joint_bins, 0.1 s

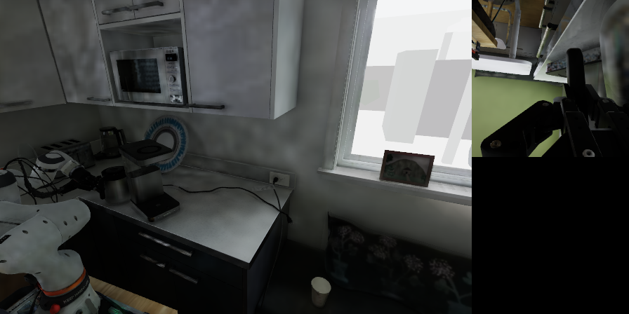R joints -83 -86 96 -70 26 68 102, 428 349 293, 0 -89 -46, 100 5 -8, 17. Camera -299 -721 885, 86 35 -37, 37 -93 -2

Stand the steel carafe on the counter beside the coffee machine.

128 128 129 127 128 129 129 0
